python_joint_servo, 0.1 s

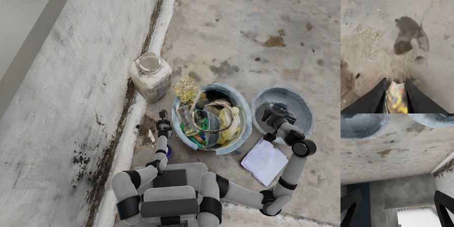R joints 39 78 94 -103 -49 -76 -38, 364 -540 523, 73 -23 -64, 40 91 13, 89. L joints 3 -29 9 -56 -26 21 9, 535 25 15, 64 3 -77, 4 -100 0, 24. Camera 61 -8 1404, 36 -2 -93, -7 -100 -1
right.servo_j([0.674, 1.365, 1.642, -1.800, -0.864, -1.319, -0.666])
right.gripper.move(0.089)
left.servo_j([0.050, -0.514, 0.165, -0.972, -0.462, 0.364, 0.164])
left.gripper.move(0.024)

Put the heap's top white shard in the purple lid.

right.gripper.move(0.090)
left.servo_j([0.099, -0.511, 0.113, -1.068, -0.457, 0.425, 0.154])
left.gripper.move(0.021)
